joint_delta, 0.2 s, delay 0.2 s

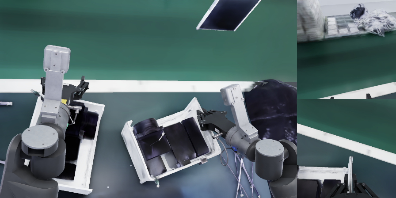R joints -18 29 -7 -126 29 55 -6, 400 -176 110, 68 23 -70, 33 -94 1, 7. L joints 8 17 3 -126 -25 59 8, 467 209 188, 81 -14 -56, -15 -99 3, 70. Camera 130 199 877, 37 -25 -90, -10 -97 23

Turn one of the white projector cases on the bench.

R635618423599508447676493
